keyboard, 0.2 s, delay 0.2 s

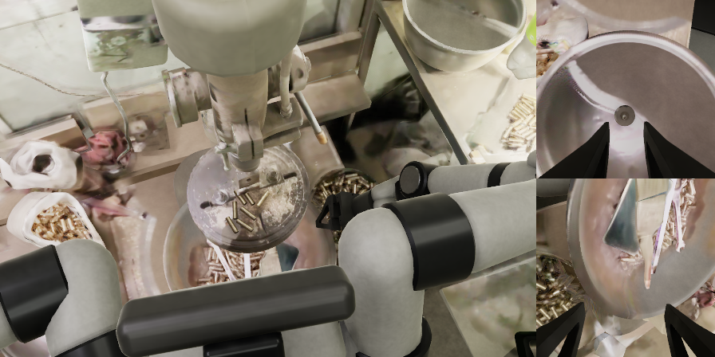R 131 966 351, -53 85 0, -84 -53 -9, 63. L -440 999 220, 41 89 23, 47 1 -88, 27. Camera 1203, 0 91 42, 100 0 0

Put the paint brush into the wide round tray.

esc
